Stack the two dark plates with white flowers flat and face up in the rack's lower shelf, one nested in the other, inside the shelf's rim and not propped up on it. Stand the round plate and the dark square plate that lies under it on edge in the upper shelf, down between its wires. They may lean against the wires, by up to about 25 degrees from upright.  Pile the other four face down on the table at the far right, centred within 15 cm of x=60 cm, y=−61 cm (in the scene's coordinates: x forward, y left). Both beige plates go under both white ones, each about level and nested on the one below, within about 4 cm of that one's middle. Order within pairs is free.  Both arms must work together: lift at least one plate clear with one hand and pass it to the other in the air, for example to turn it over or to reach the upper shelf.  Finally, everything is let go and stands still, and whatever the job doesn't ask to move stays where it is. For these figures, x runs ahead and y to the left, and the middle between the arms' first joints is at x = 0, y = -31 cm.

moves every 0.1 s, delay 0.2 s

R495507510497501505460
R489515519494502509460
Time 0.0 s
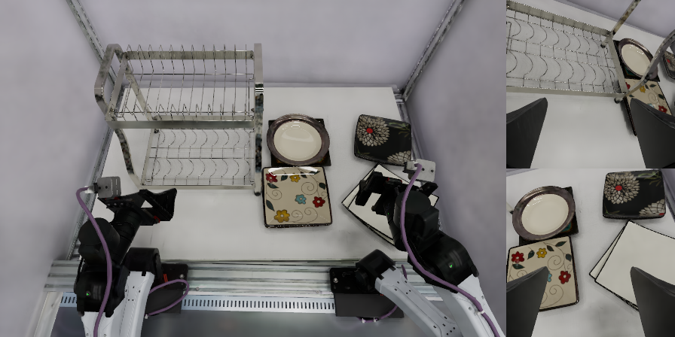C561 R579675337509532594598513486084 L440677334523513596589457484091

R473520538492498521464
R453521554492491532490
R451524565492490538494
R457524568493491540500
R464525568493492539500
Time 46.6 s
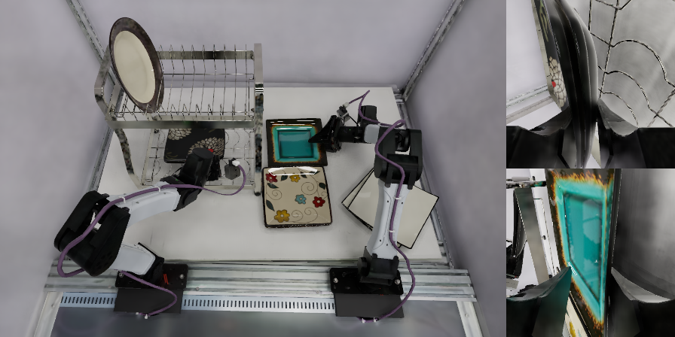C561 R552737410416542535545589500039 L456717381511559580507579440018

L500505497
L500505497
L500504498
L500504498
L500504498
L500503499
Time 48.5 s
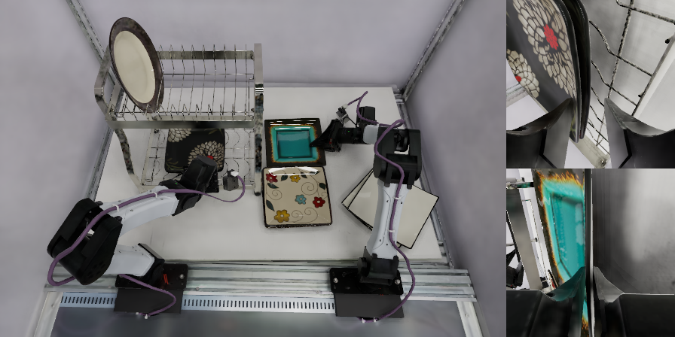C561 R553740409419546535549587500008 L454722368506572569505569428035

R499476517496499504492 L525457494518503488500
R500465515498500503492 L537448499522505481500
R504454510498502501492 L555437505527508475500
R508447511499504500492 L568424511532509469500
R519436512500509496492 L579416513535509464500
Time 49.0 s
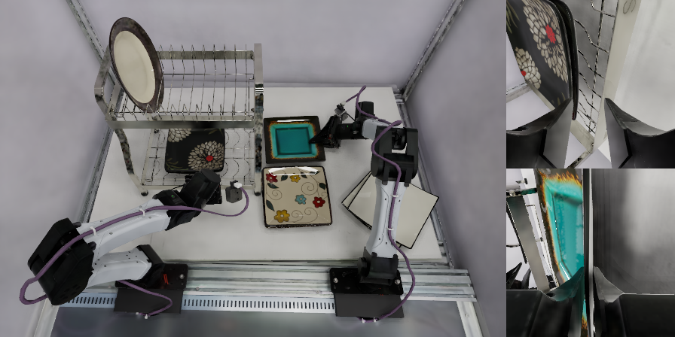C561 R552738412418548530548587492008 L463715358518566573506573432035

R529424513501514493492 L585410513535509461500
R533407509504519487492 L587406511535509458500
R535394506506522483492 L587403510533509457500
R527388497510523480492 L588397511533509454500
R515389485511523479492 L589391513532510452500
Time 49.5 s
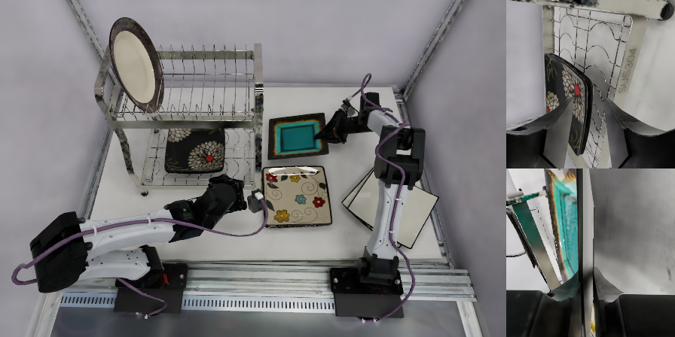C561 R558726412430562535559578480008 L487707355543547577514581443035

R506399473510523479492 L586391520532510451500
R498407468510523479492 L584393524531511451500
R495413466512523479492 L573410529528509458500
R498415466514524478492 L563425532525507464500
R501415469518524479492 L541427525523504469500
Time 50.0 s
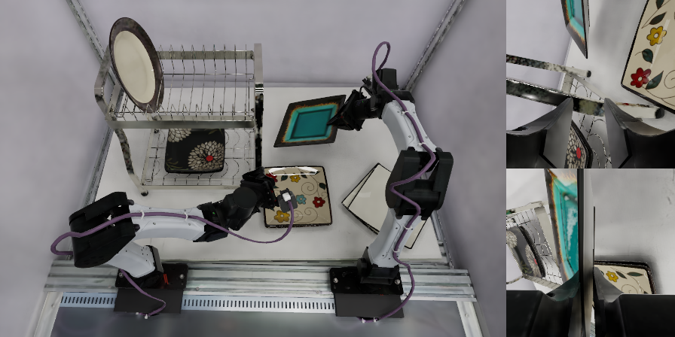C561 R558694397463578551577556469008 L517699359563520575531582452035

R503414472521524480492 L520424517521501473500
R499415480524520486492 L509418509520500475500
R493414488527515492492 L506418508519500476500
R498425503526512498492 L505423507518499478500
R504436514525511502492 L504425507518499479500
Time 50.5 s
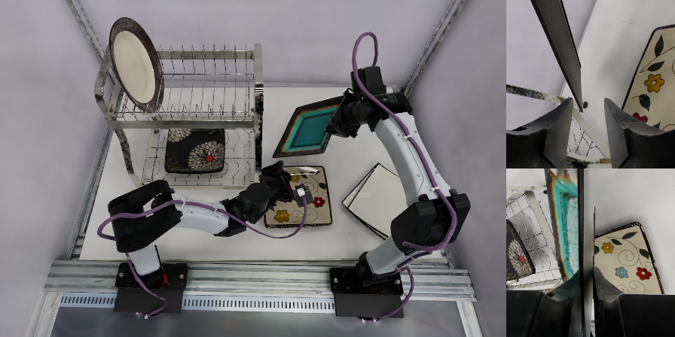C561 R552679381487581557585538465008 L524700363566513574536581454035

R510446521523511504492 L502429507517498480500
R511452522521511503492 L500438505515498482500
R511453522521509502492 L497445505513498483500
R511454521520508502492 L497449504511498482500
R510457519519506501492 L497455504509498483500
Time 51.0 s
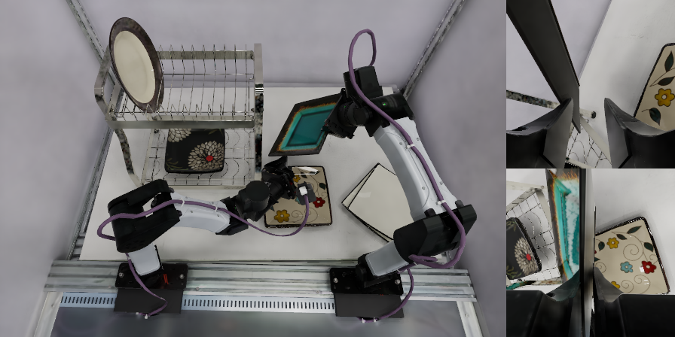C561 R550674379489579561584540464008 L526693364568505573538583459035

R508466517516505501492 L497466503506498486500
R505476516513504501492 L498480501503499490500
R498484516510501502492 L500496498501501495500
R494487515508499503492 L502505497
R493489513507499503492 L503509497
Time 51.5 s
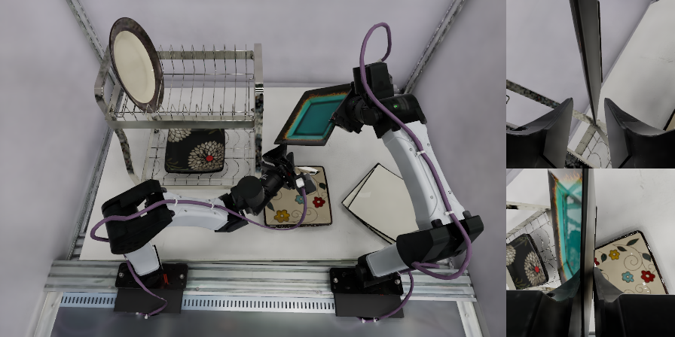C561 R554666381495572569583542463008 L525679366565489575551580468035

R493492510505499503492 L503513497498501502500
R494494507504499503492 L503515497497501503500
R495497504502499502492 L502515498497501503500
R496499502 L502515499497501503500
R497501500 L501514499498501503500
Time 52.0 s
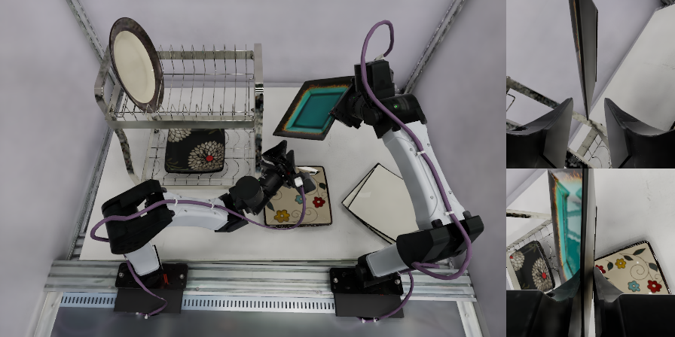C561 R553663384493567574582546466008 L525678365565487575553578468035

R499502499 L501510499498501502500
R499502500 L500506499
R499502500
hold
hold
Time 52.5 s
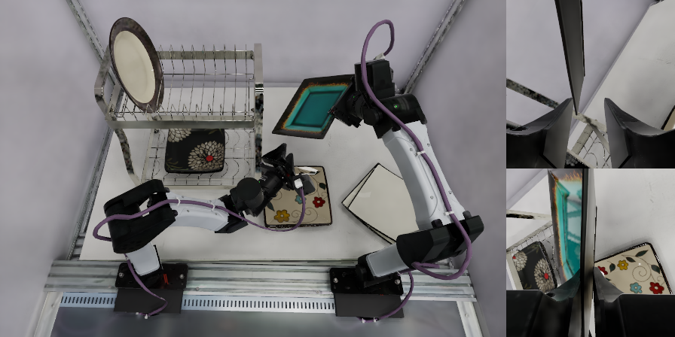C561 R553663384493567574582547466008 L525681365565489575552579467035

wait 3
R500502500
R500503500
R500502500
R500502499
hold
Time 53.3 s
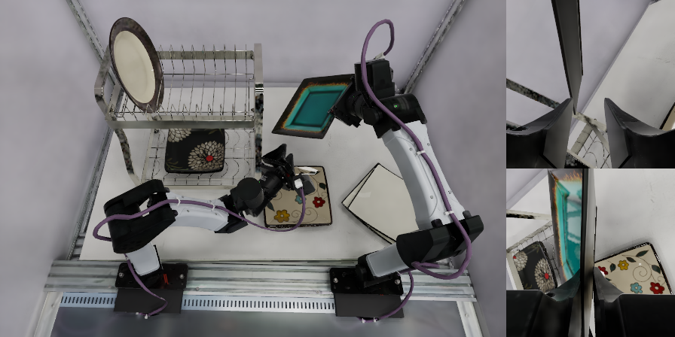C561 R553663385492567574582547466008 L525681365565490575551579466035

hold
hold
R501501499 L504491508499500501525
L507484516497499502525
L515479524497500502518
L519472532498499500500
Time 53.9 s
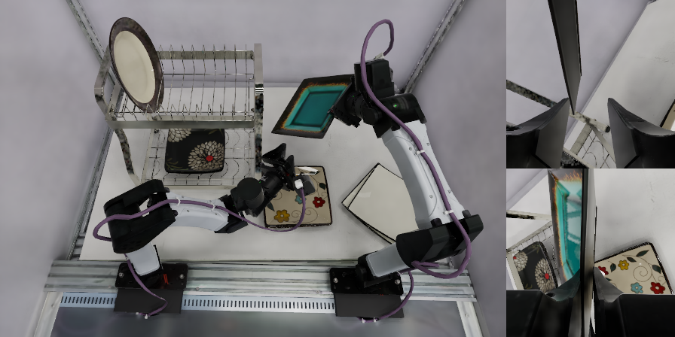C561 R553663385492567574581547466008 L526682367566493575548580464059

L523479535
L527493535
L529503534498500502500
L528503533
L519496523
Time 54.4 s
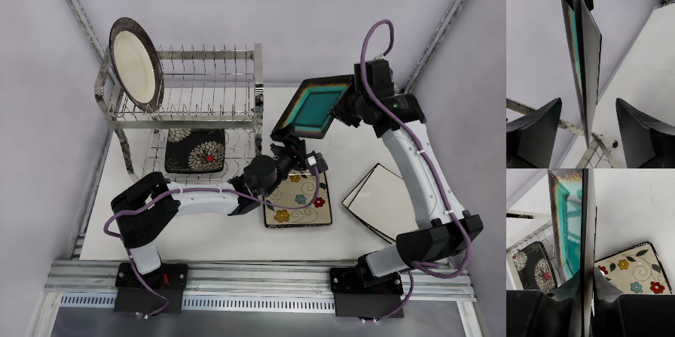C561 R553663384493567574581547466008 L535676378565494575549579464060

L510492514
L504491507
L503491505
L502490505
L502490505
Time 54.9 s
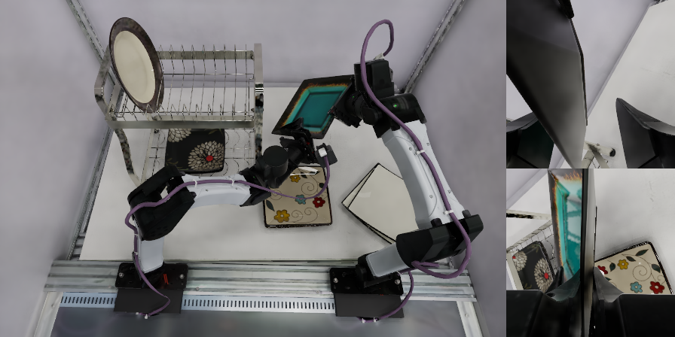C561 R553663384493567574581547466008 L538677382566496575548580462060

L502491505
L501495504
L500500503
L500502501
hold
